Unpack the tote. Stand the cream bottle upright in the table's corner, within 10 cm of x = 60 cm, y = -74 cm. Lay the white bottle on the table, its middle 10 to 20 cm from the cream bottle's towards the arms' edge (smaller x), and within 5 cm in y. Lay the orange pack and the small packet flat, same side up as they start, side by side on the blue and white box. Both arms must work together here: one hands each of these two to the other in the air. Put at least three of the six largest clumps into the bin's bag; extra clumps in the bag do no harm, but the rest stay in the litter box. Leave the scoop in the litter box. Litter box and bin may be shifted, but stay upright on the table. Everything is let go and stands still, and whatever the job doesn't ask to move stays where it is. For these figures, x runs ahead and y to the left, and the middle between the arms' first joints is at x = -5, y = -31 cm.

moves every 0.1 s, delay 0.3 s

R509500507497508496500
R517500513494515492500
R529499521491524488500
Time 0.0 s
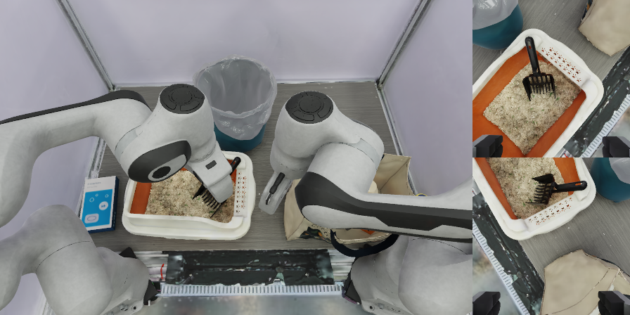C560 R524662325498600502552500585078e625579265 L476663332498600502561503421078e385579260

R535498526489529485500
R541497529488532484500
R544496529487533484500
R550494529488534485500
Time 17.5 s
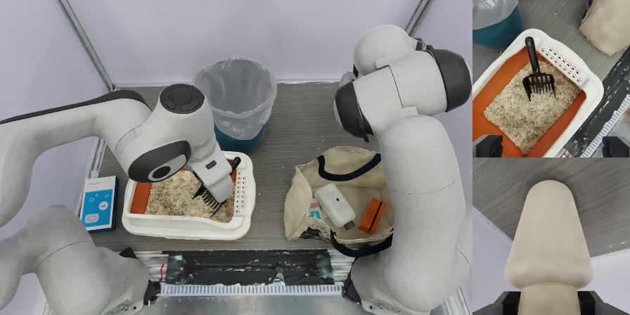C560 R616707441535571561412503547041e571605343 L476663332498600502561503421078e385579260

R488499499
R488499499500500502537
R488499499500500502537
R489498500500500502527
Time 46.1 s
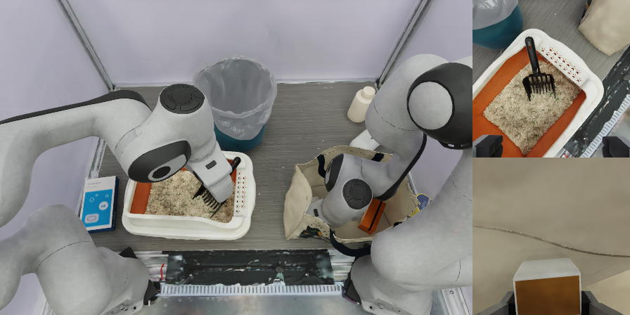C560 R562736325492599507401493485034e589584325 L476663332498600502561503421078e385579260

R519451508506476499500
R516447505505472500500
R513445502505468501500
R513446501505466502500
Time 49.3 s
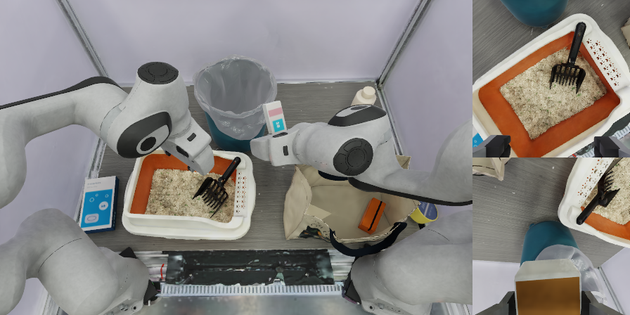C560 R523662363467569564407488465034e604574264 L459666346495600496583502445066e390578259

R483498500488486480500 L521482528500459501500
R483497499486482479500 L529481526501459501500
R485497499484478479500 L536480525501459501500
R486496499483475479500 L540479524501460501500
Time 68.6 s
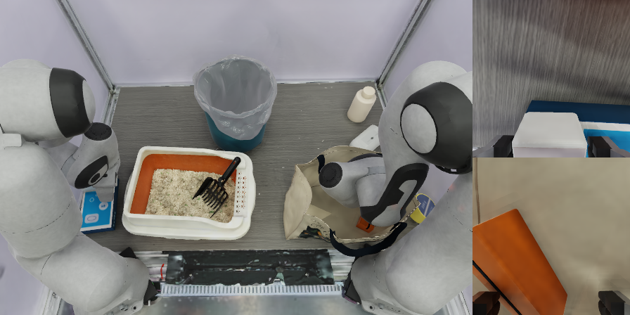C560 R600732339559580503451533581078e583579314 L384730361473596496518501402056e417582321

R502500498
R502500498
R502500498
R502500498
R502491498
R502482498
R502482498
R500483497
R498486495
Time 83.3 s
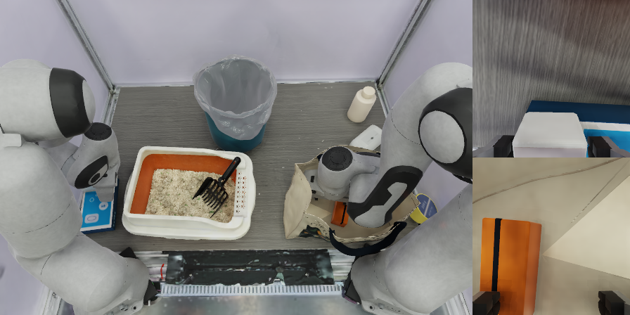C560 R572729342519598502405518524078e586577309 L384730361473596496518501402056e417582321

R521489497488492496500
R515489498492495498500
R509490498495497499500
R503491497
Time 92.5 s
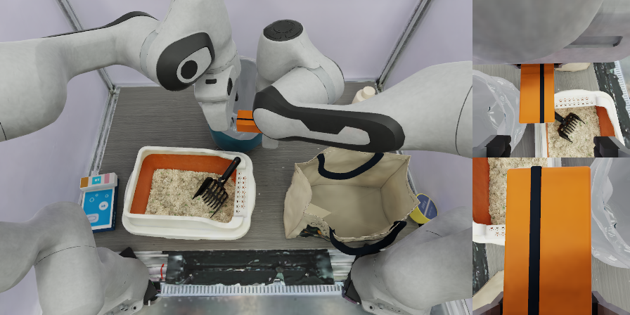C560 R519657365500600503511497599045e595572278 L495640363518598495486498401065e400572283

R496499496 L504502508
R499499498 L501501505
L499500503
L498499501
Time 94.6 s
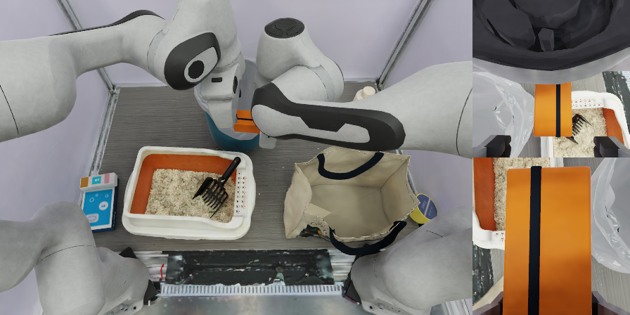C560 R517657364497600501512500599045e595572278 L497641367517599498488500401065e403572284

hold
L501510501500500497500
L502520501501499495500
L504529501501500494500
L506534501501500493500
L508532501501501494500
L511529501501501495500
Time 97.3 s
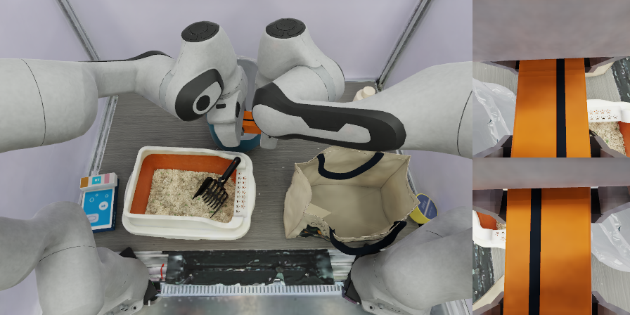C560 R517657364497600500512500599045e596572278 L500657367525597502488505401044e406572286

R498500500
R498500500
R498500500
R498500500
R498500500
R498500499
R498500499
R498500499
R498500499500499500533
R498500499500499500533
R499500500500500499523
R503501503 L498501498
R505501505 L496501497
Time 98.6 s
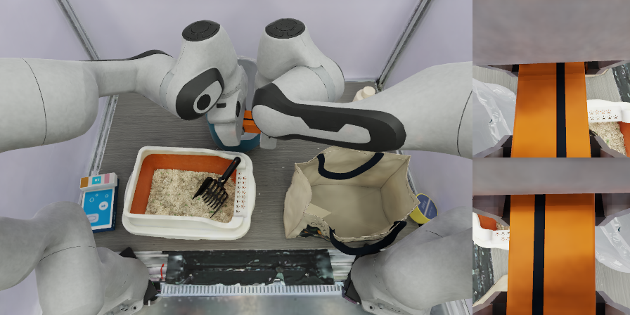C560 R516657364497600500511500599065e596572278 L501656367525597502488506401044e407572286

R505501505 L496501497
R505501504 L496501497
R504501504 L496501496
R503501502 L497500496
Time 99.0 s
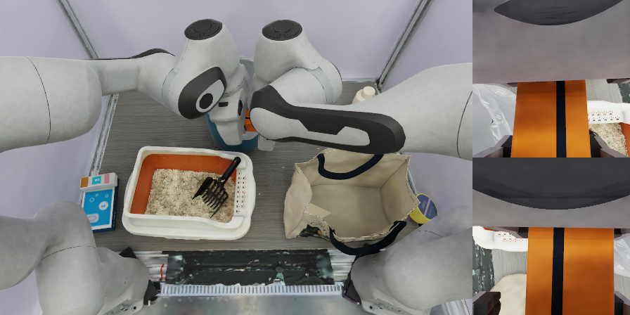C560 R515656363496600501511500599077e596572278 L501656368525597503488506401044e407572287

R502501501 L491503495499498502500
L485505494498495504500
L478508493497492506500
L473509493496490508500
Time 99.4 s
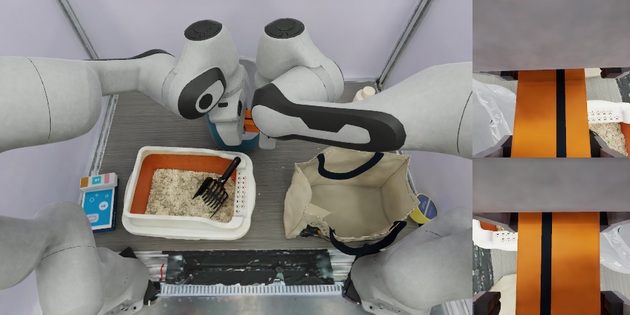C560 R516656364496600501512500599077e596572278 L501657367524597502488505401044e407572287

L467510493496487511500
L464511493497485513500
R514500503500501499500 L457513491497482516500
R528501506500502499500 L453515490496480518500
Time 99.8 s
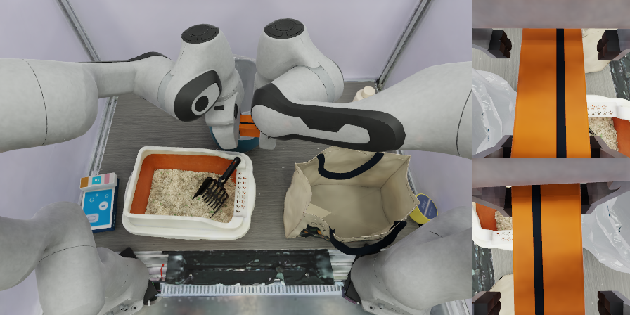C560 R517657364497600500512500599077e595572278 L496660366520598499493500400044e406572286

R552501510499505499500 L447516488496477520500
R571501511499506499500 L443516488497475521500
R583500509500506499500 L441515489499473521500
R586500506500505499500 L442514491500472520500
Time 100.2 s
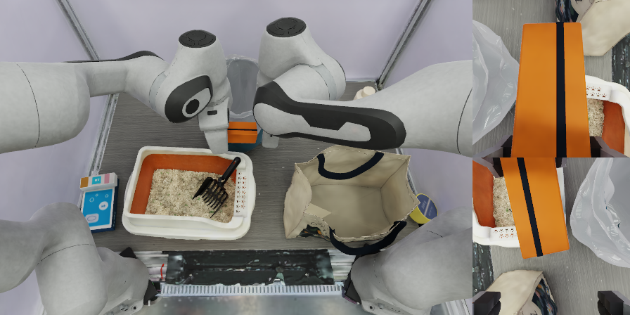C560 R520657365499600500514501599077e596572278 L485665363507600494510494401044e404572284

R576500501501504500500 L443512493502470519500
R565500498501503500500 L443510495504468519500
R548501496 L443509497506465518500
R537501494501500501500 L443508499508463517500
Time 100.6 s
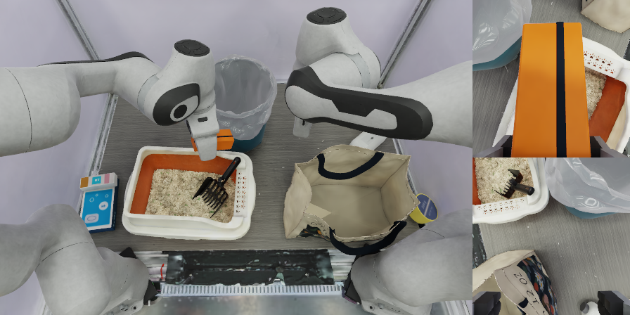C560 R546657372502600498524502597077e601573273 L467671360488599488539493408044e402572282

R522502493 L443508500510461516500
R512502493 L444507500511461515500
R505502492501497501500 L445506500512461515500
R503501493501497501500 L446506500512461515500
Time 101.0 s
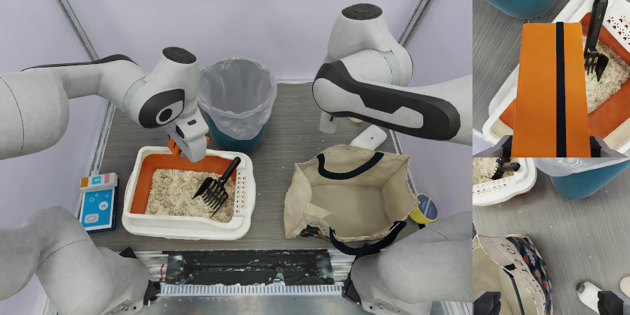C560 R558657373502600498529501596077e604573269 L451675360478596485569504428044e401572279

R503501493501497501500 L447506499513461514500
R503501493501497501500 L447507499514461514500
R502501494501497501500 L448508498514461514500
R502501496 L449509497515461513500
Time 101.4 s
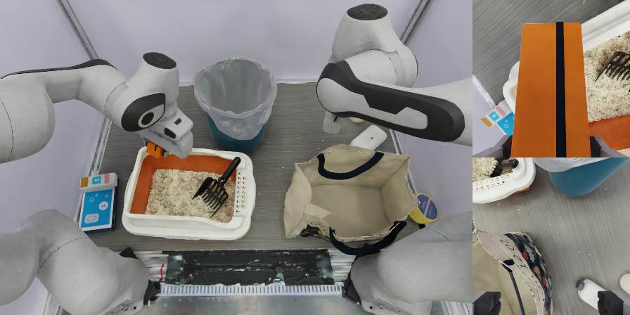C560 R559657373502600498529501596077e604574268 L437678360474595483588517456044e400573276

R501500498 L451511497516462512500
L452513496517462512500
R499501502 L454515495517462512500
R499501503 L455517494517462512500
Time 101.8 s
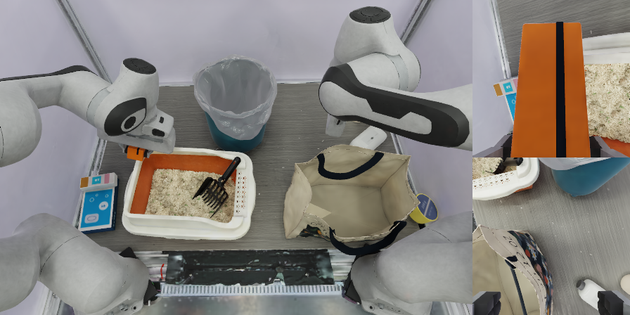C560 R560658371502600498526501596077e605574266 L422681359470593481595530495044e400573272

R499501503 L457520492517462511500
R499501502 L459523491517461511500
R499501502 L464526490516463511500
R499501502 L467528490515466510500
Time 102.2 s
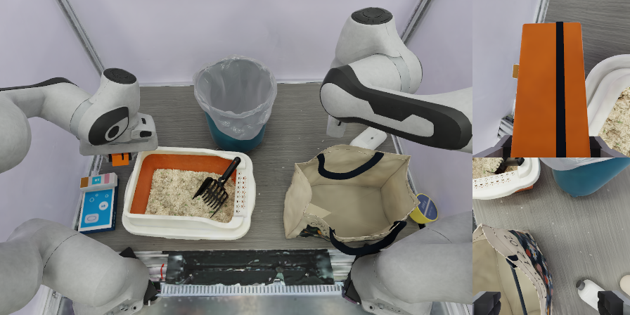C560 R560657371502600499526501597077e605574265 L409686357468593481586537534044e401573269

R499501502 L472531491514469510500
R499502501 L475533492513471509500
R499501501 L476538490513470509500
L477543489514468508500
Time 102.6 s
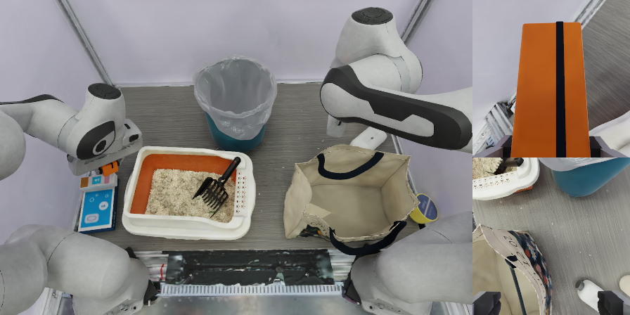C560 R560657371502600499526500597077e605574265 L399694354468593482565535568044e403573269

L479547488514467506500
L481550487515467504500
L486545489513471502500
L489540491511475501500
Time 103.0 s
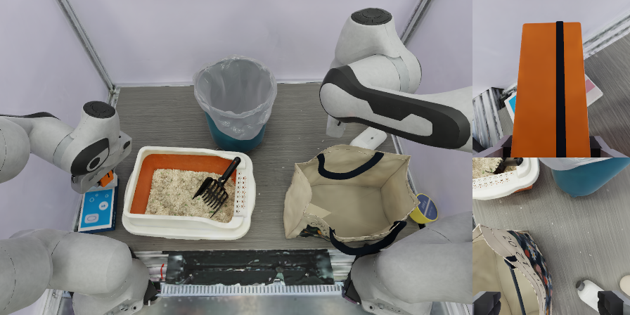C560 R560658371502600499526501597077e605574265 L393704350467593484538528588044e405572275

L493527496507484501500
L495516500504491501500
L497508503502495501500
L497503505502498501500
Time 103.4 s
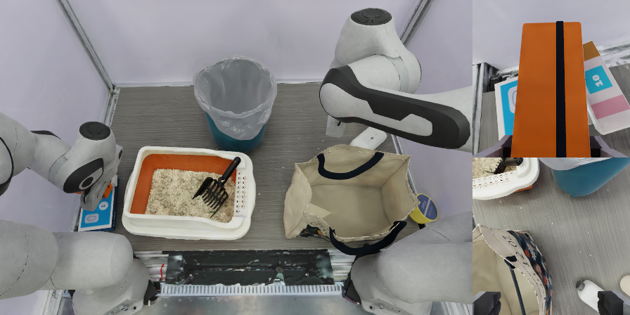C560 R560658371502600499526501597077e605574265 L389717345471595488510516598044e405572287

L496502506
L496502506
L496502504
L497502503
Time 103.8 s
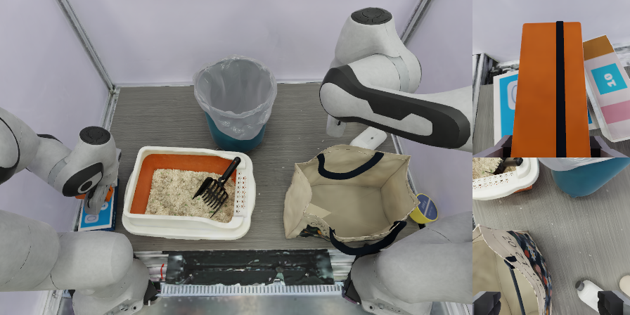C560 R560658371502600499526500597077e605574265 L389718345471595487507515599044e405572291

L499502501
hold
hold
hold
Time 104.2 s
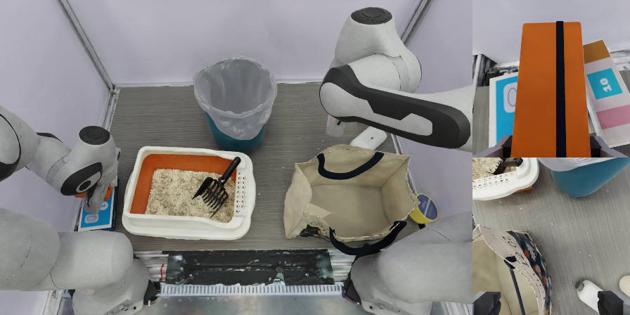C560 R560658371502600499526500597077e605574265 L388718346471595488506514599044e405572292

hold
hold
L498507499503497500500
L495515497505494499500
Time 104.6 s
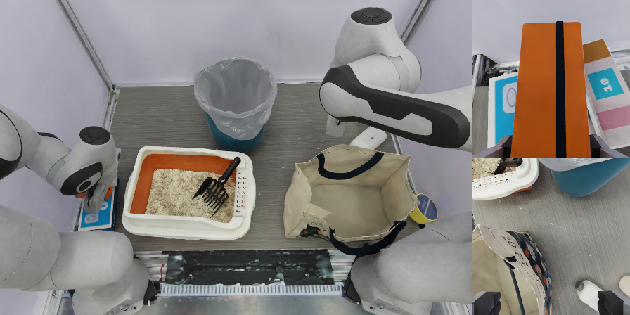C560 R560658371502600499526501597077e605574266 L388719346470595488506514599044e405573293

L493522497507491498500
L492527497506490496500
L492526499505491496500
L493524501503492496500
L494517502502495497500
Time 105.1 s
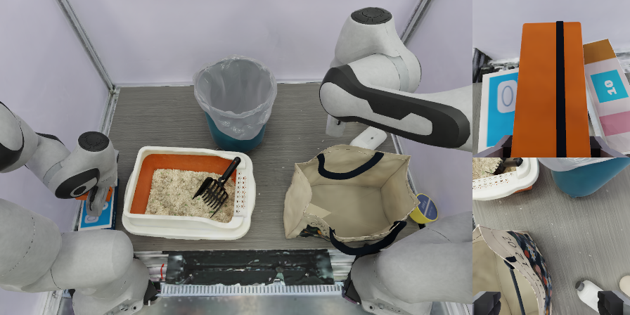C560 R560658371501600499526501597077e605574266 L387722346471596493502508600044e403574297

L496511502500497499500
L496505502
L497502502
L498500502501499500514
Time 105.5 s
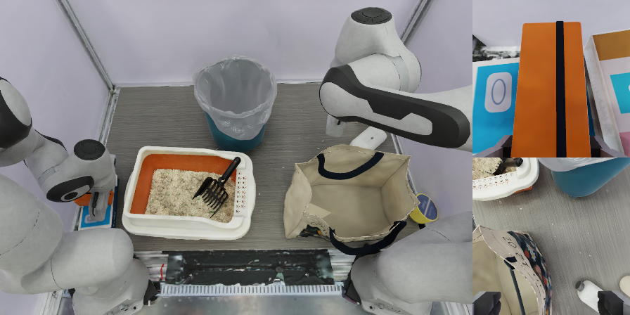C560 R560658371501600499526501597077e605574266 L386728345476597495495504600044e401576307

L499499502501499500510
L499500501500500500506
hold
hold
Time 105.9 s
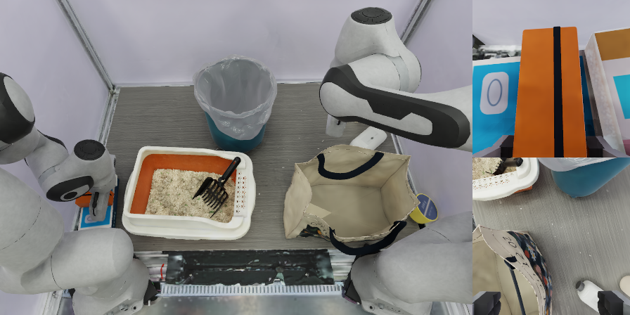C560 R560658371501600499526501597077e605574266 L386729345476597495494504600052e400577309

hold
hold
hold
hold
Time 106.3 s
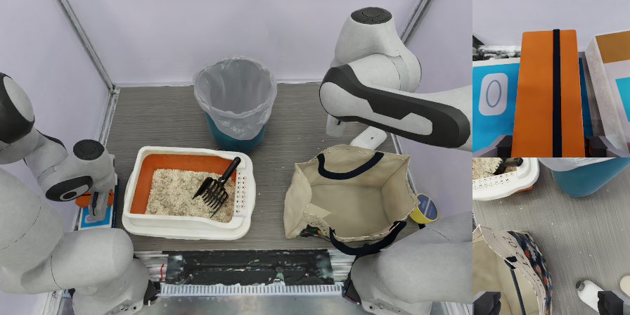C560 R560658371501600499526501597077e605574266 L385728346476597495493504600051e400577309

hold
hold
hold
L500493500499500501500
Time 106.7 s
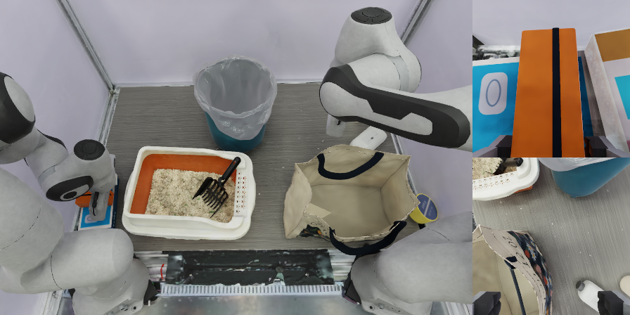C560 R560658371501600499526501597077e605574266 L385729346476597495494504600051e400577309

L500487500499500503500
L500480499498500505500
L501473498497501506500
L502466496495501506500
L503461495493502506500
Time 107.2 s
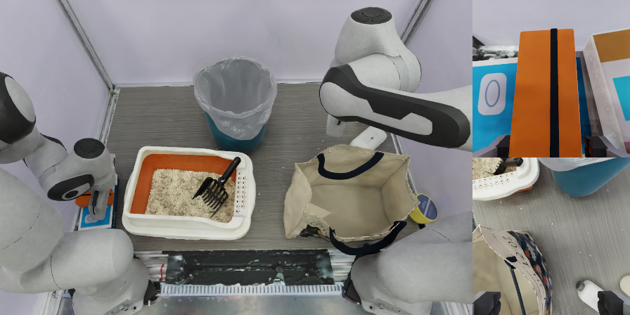C560 R560658371501600499526501597077e605574266 L385728346475597493493505600051e401577308

L505454494490504505500
L508449494487507503500
L514444496483514499500
L520442498481521495500
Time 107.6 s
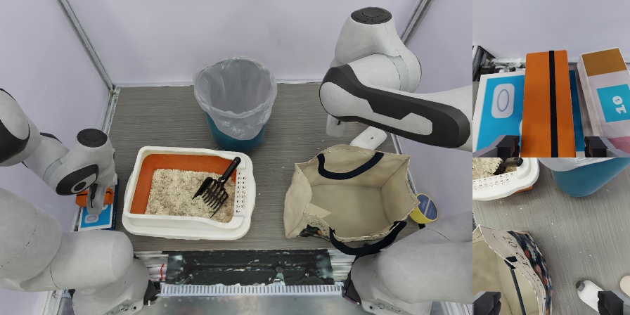C560 R560658371501600499526501597077e605574266 L384720347469594486493513599051e404574297

L525444501480526491500
L528448503481529489500
L530455503483530487495
L531461503485530487495
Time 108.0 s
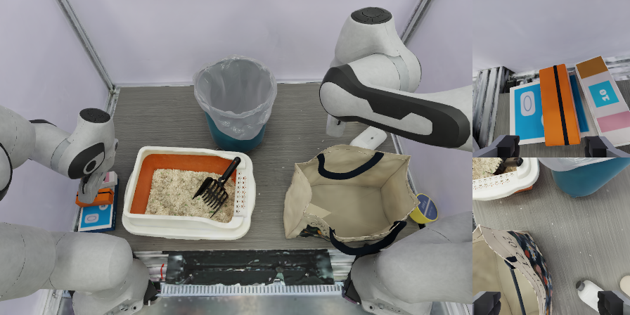C560 R560658371501600499526501597077e605574266 L388708348468591475507529596051e405572283

L532467502487530487494
L532470501489530488500
L536474500491531488500
L540476499492533488500
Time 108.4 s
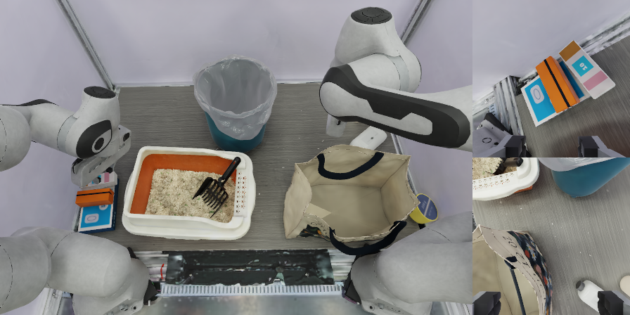C560 R560658371501600499526501597077e605574266 L397696350472591468539541583043e404572275

L544482497495534489500
L547488495497536491500
L549498493500536493500
L551507490503536495500
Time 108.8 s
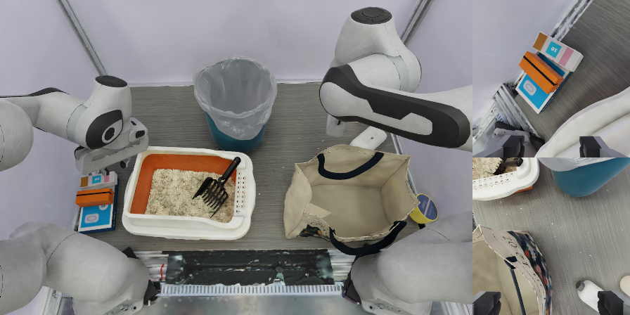C560 R560658371501600499526501597077e605574266 L408690352473591469568541562043e402572272

L549520488505533497500
L545528486506531499500
L538537485506529500500
L532544487506528502500
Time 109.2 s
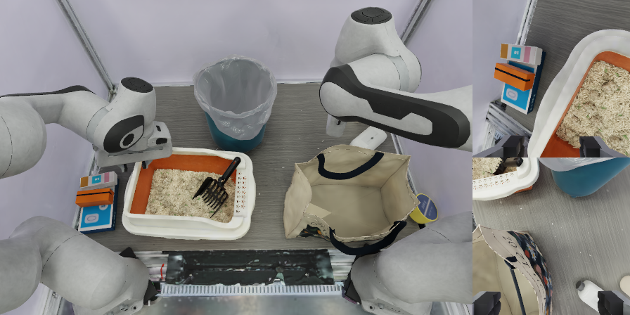C560 R560658371501600499526501597077e605574266 L425691351470594481589534529043e402573272

L528549486504527502500
L525552486503526501500
L522552485501523500500
L519550485499520499500
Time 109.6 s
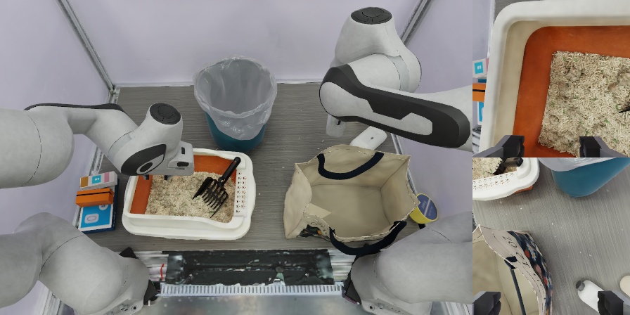C560 R560658371501600499526501597077e605574266 L436700348468595494594532508043e405572276

L516549484497518497500
L515548483496518494500
L512543484495515493500
L509539485494512493500
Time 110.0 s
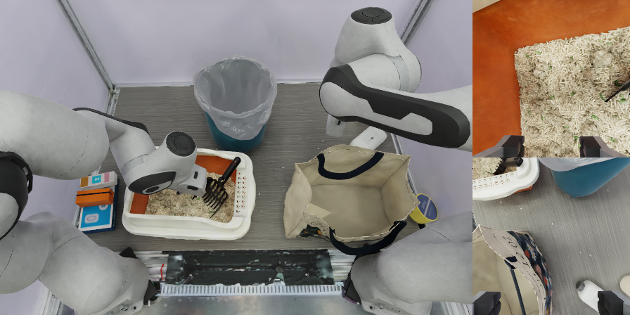C560 R560658371501600499526501597077e605574266 L443714344470595503594530484043e415572289

L503526491496506495500
L500515497498502497500
L499506502
L500501504
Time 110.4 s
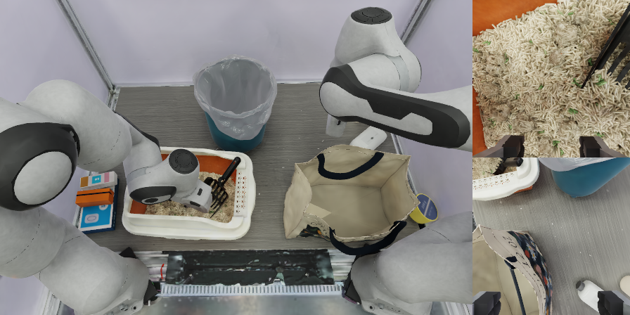C560 R560658371501600499526501597077e605574266 L448726339477597502592523467043e423575301

L500499503
L499499502
hold
hold
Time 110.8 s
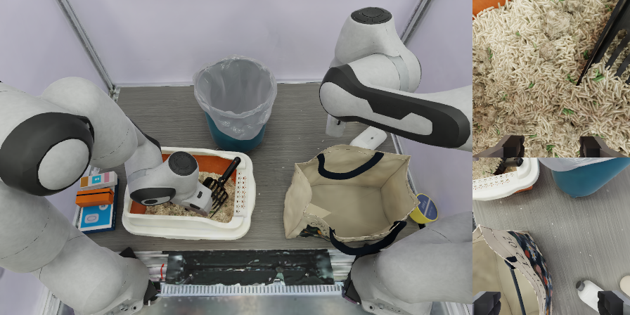C560 R560658371501600499526501597077e605574266 L448729339478598501591521465043e426577306

hold
hold
L501500498
hold
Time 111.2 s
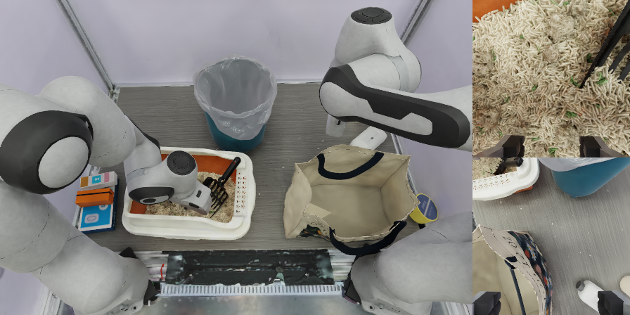C560 R560658371501600499526501597077e605574266 L447729339479598502592521466043e425577306

hold
hold
hold
hold
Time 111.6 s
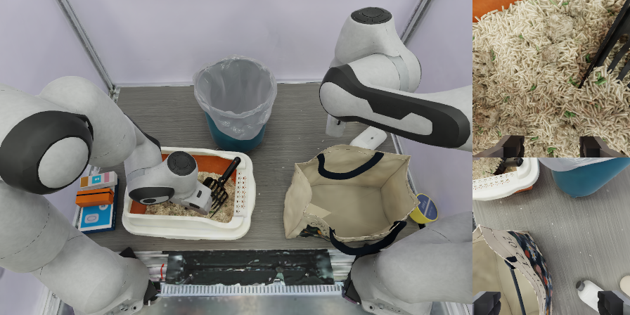C560 R560658371501600499526501597077e605574266 L448729339479598502592521466043e425577306

L501507497498503497500
L502514495496505494500
L502520493494506492500
L500525493492507492500
L498524495493507493500
L498522498494507494500
